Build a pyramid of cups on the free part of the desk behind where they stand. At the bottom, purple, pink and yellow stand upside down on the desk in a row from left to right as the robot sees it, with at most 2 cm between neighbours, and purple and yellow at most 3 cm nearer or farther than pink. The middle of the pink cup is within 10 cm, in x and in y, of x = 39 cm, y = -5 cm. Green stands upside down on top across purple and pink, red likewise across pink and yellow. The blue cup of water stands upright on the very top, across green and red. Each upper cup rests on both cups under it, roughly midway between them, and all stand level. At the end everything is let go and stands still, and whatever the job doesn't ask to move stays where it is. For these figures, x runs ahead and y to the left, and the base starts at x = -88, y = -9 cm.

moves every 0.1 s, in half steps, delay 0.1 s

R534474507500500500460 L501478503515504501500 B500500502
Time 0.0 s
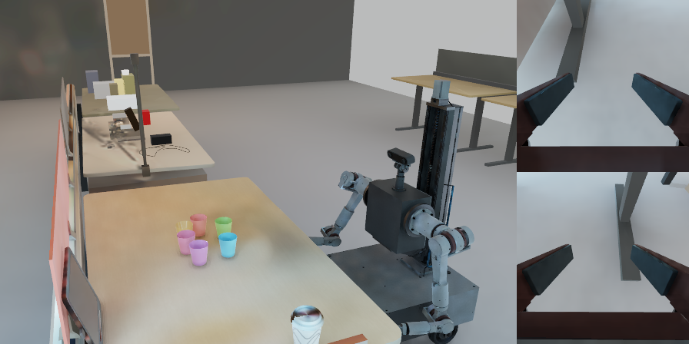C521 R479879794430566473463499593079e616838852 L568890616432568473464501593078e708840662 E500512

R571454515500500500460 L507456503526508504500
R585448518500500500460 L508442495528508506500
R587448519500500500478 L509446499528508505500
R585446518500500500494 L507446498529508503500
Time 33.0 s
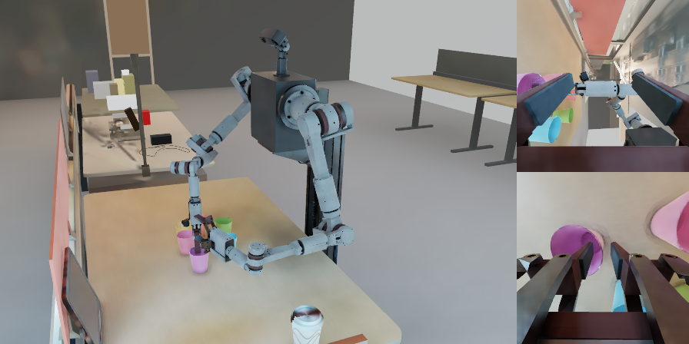C521 R442731634502599486481514597026e445664731 L444691609434491575503400491078e572691592 E500550

R501522496
R503514499500500500473
R502502501500500500473
R500500500500500500484
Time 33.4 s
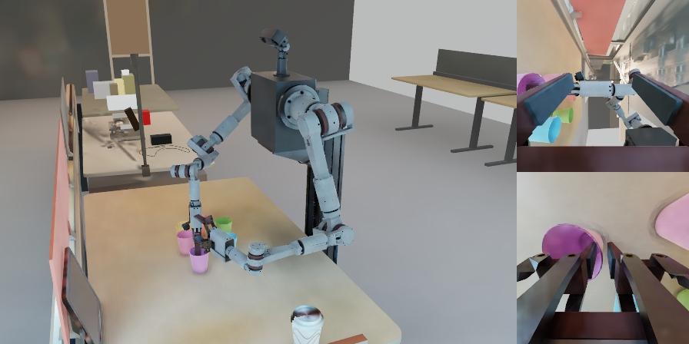C521 R442735634502599486481514597009e446665731 L444691609434491575503400491078e572691592 E500550

hold
hold
hold
R500488500
R500476500
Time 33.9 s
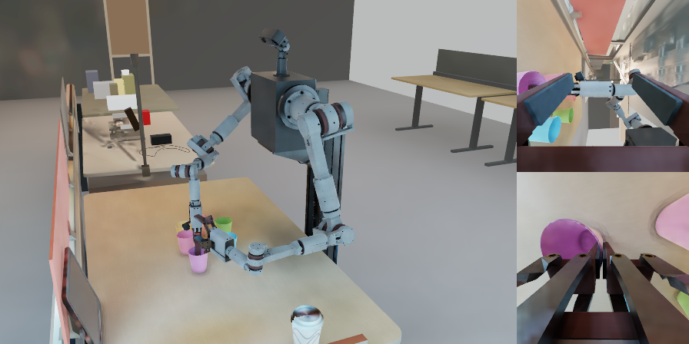C521 R442734634502599486481514597003e446665731 L444691609434491575503400491078e572691592 E500550

R498470499498500499498
R498470499
R496472499489500496498
R494472500481500493498
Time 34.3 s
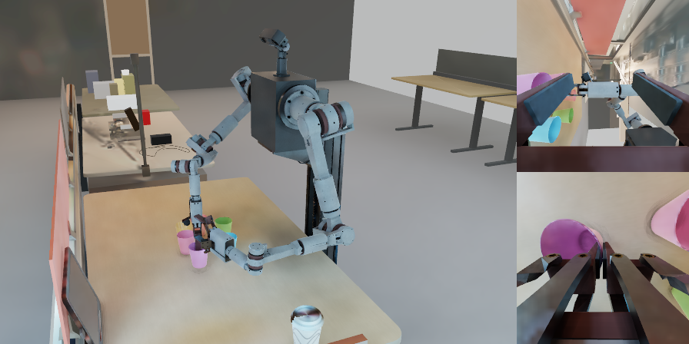C521 R443729633503599484481516597003e445665732 L444691609434491575503400491078e572691592 E500550

R492474505481500493498
R494482504487500495498
R492484503480500492498
R492480503468500488498
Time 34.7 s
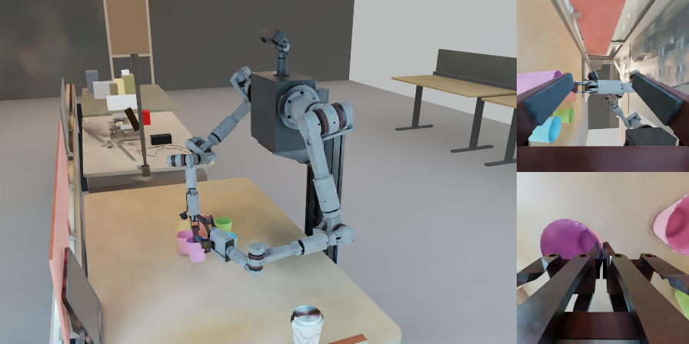C521 R442723633508595471482530594003e442670741 L444691609434491575503400491078e573691593 E500550

R487482510465502484498
R487484510465500484498
R486484509466500487498
R487482510467502485498e515534577
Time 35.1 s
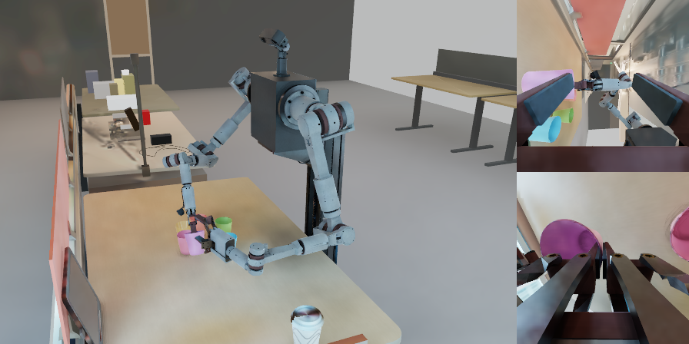C521 R440719634517583447485555582003e444679757 L445691609434491575503400492078e573691593 E500550

R488482508467502485498
R487484510466502487498
R490486509471502486498 L494504510
R490490509477500489498 L486506518
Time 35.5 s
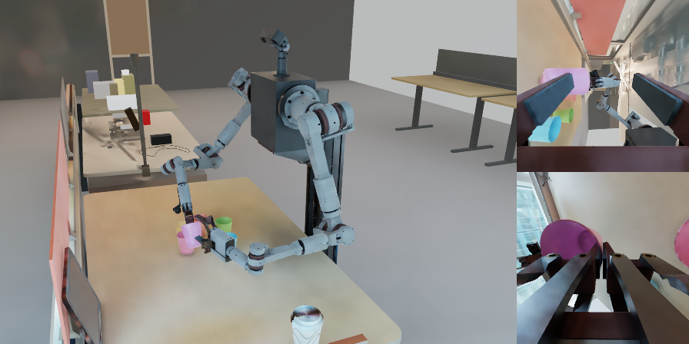C521 R438714635525565428492575566003e448685770 L444691609434492575503400492078e573692593 E500550

R491490505478500491498 L485506522
R497494503487502495498 L490504513
R496494505488502493498 L493502512
R494488504480500490498 L490504513
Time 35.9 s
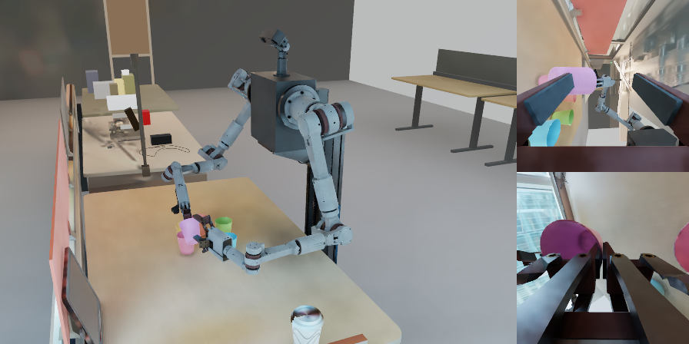C521 R437713636528555421496583556003e452688776 L442692613434491575503400491078e571692595 E500550

R494490504480500490498 L490504515
R494496504487500495498 L494502510
R495492502485500494498 L494502509
R495488502480500490498 L492502510
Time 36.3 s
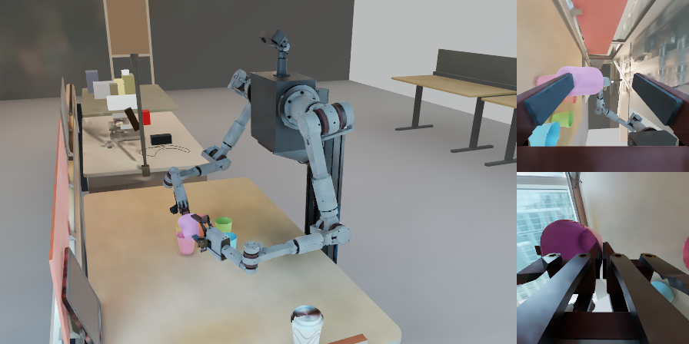C521 R436710636531542415500590544003e457690778 L441693615434491575503400491078e570693596 E500550

R494490504480502490498 L491504512
R494496504489502496498 L495502507
R495494502489500496498 L496500505
R495490502485500494498 L495502507
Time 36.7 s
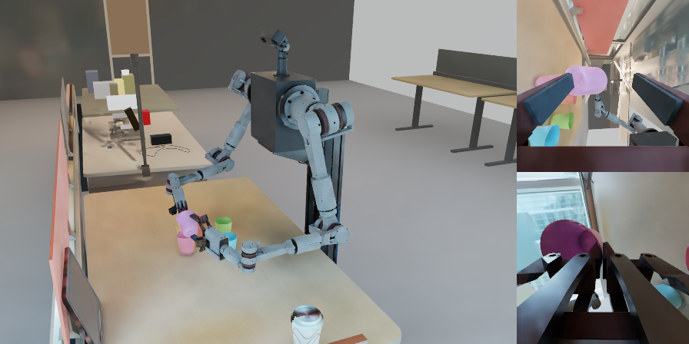C521 R434708637532530410505594533003e461692779 L439694617434491575503400491078e569693597 E500550

R495490502486500492498 L495502507
R497494501491500494498 L498500506
R496494500491500496498 L499500504
R497492501487500495498 L496502505
